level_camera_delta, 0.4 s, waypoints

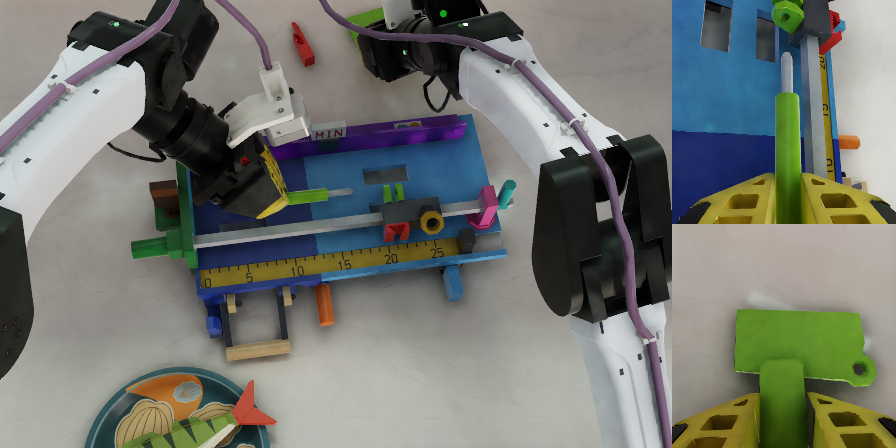R 91 838 616, -30 76 57, 90 3 44, 21. L -30 765 370, 69 69 -21, 14 -41 -90, 12. Camera 859, 4 91 41, 100 -4 0

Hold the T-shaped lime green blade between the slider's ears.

R499459507507501502479 L500500500500500500488
